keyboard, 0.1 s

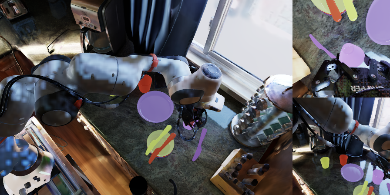R 210 847 416, 0 100 0, -36 0 93, 77. Camera 921, 0 85 53, 100 0 0

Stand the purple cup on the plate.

> x40
